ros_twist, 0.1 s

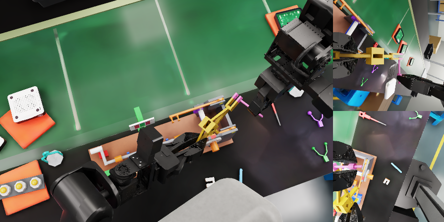R 316 -251 327, -16 15 -98, -32 93 20, 11. L 305 -110 261, 23 -87 -44, -87 -38 31, 8. Camera 153 38 1142, 28 -9 -96, -32 -95 0

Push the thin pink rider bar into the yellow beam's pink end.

right_twist: {linear: {x: 0.019, y: 0.010, z: -0.003}, angular: {x: 0.00, y: 0.00, z: 0.00}}
right_gripper: {position: 0.000}
left_twist: {linear: {x: -0.004, y: -0.008, z: 0.016}, angular: {x: -0.04, y: -0.01, z: -0.02}}
left_gripper: {position: 0.000}
